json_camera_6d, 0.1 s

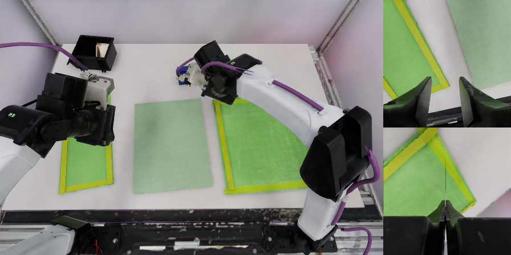R 122 -106 703, 8 -7 99, 38 -92 -9, 1. L -236 18 594, 11 -5 99, 97 22 -10, 35. Camera 709, 1 -45 -89
{"right": {"position": [0.122, -0.106, 0.703], "rotation": [-0.924, -0.381, 0.046, 0.375, -0.922, -0.093], "gripper": 0.001}, "left": {"position": [-0.236, 0.018, 0.594], "rotation": [0.209, -0.975, -0.077, 0.971, 0.216, -0.099], "gripper": 0.035}}

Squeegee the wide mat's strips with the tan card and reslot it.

{"right": {"position": [0.082, -0.136, 0.709], "rotation": [-0.970, -0.243, 0.000, 0.238, -0.954, -0.183], "gripper": 0.000}, "left": {"position": [-0.236, 0.018, 0.594], "rotation": [0.211, -0.975, -0.076, 0.971, 0.218, -0.100], "gripper": 0.036}}
